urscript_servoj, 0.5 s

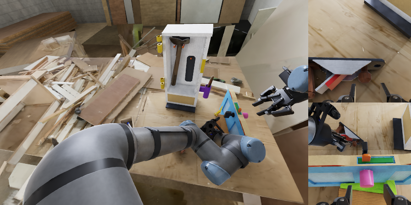R joints -97 -95 -101 -81 127 -101, 492 -340 252, -1 61 -79, 100 2 0, 50. L joints -138 -117 -106 -43 128 -92, 422 -114 74, 50 37 -78, 68 -73 9, 40. Camera 73 6 734, 65 19 -74, 17 -98 -10
servoj([-1.7010, -1.6667, -1.7548, -1.4080, 2.2200, -1.7666]) # right
rq_move(109) # right
servoj([-2.4088, -2.0339, -1.8494, -0.7546, 2.2356, -1.6010]) # left
rq_move(139) # left

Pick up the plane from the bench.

rq_move(110) # right
servoj([-2.3506, -2.1192, -1.8796, -0.6124, 2.2285, -1.5390]) # left
rq_move(138) # left
